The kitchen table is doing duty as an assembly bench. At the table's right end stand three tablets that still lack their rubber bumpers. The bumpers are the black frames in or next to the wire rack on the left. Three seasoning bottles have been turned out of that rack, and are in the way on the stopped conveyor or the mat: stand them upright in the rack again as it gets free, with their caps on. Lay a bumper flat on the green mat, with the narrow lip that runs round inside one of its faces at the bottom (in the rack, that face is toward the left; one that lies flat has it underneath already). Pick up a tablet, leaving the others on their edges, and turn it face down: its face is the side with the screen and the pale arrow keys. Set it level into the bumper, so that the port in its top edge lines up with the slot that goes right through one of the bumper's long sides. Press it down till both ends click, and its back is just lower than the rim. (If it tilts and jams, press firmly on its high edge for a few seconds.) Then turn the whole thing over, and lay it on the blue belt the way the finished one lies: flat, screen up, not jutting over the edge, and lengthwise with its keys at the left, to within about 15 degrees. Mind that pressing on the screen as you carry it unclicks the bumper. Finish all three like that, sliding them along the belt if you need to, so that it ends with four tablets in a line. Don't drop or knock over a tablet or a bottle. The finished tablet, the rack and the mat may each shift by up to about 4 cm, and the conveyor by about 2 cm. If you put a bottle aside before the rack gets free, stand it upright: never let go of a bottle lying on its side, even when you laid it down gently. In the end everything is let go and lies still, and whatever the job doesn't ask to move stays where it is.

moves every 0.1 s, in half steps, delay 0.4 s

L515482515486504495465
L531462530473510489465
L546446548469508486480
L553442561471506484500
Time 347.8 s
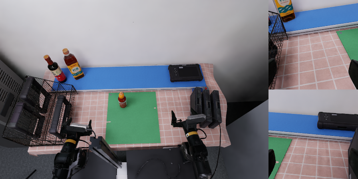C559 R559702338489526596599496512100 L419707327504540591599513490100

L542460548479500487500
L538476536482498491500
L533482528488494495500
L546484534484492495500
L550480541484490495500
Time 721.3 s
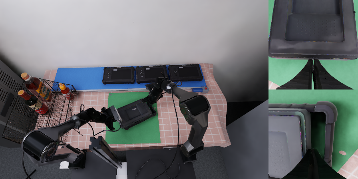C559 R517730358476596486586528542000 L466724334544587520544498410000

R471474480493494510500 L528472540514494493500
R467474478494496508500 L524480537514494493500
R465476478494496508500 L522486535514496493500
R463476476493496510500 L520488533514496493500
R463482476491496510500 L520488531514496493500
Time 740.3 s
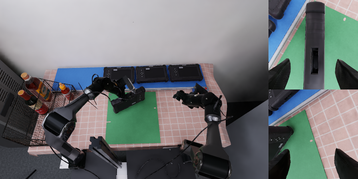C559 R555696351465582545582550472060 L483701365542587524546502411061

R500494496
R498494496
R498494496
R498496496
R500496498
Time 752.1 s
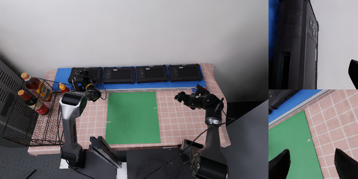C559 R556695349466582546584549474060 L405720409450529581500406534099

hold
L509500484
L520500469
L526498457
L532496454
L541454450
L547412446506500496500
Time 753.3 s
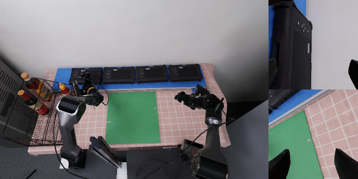C559 R556695349466582546584549474060 L411710398449528581502406533099

L510516499496502496500
L510514501498502496500
L510512501498502496500
L510512501
L508512500
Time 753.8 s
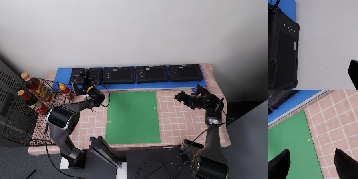C559 R556695349466582546584549474060 L415698391448527581502406533099

L506510500
L504508500
L502506500
L500504500
hold
hold
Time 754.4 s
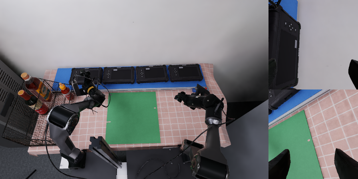C559 R556695349466582546584549474060 L416699391448528581500406533099

hold
hold
hold
hold
hold
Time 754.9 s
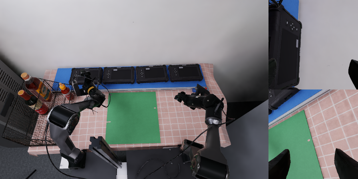C559 R556695349466582546584549474060 L416699391449529581500406534099

hold
hold
hold
hold
hold
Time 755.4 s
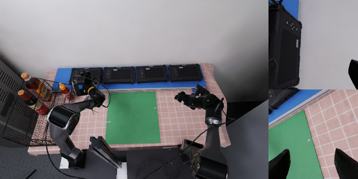C559 R556695349466582546584549474060 L416699391449529581500406534099

hold
hold
hold
hold
hold
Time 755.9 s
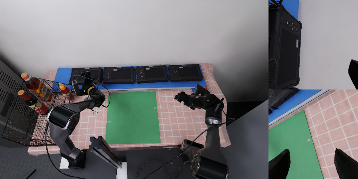C559 R556695349466582546584549474060 L416699391449529581500406534099

done
